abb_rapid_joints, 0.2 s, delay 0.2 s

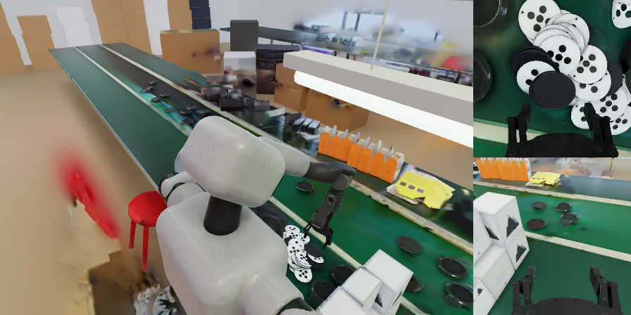R joints -41 18 71 -119 32 28 71, 259 -443 225, 90 34 -28, 35 -94 -1, 72. L joints -97 -3 147 -39 -55 -50 -79, 454 67 55, -35 -2 -94, -27 96 8, 71. Camera -211 -349 868, 50 70 -52, 81 -58 0
T_ROB_R: MoveAbsJ [-40.6,17.7,71.5,-119.0,31.7,27.7,71.1], vmax, fine, tool0;
T_ROB_R: g_MoveTo 72.4;
T_ROB_L: MoveAbsJ [-96.9,-3.2,147.4,-39.4,-55.4,-50.1,-79.1], vmax, fine, tool0;
T_ROB_L: g_MoveTo 71.2;

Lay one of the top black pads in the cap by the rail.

T_ROB_L: MoveAbsJ [-95.3,-1.4,143.1,-41.1,-51.0,-48.6,-78.3], vmax, fine, tool0;
T_ROB_L: g_MoveTo 72.1;
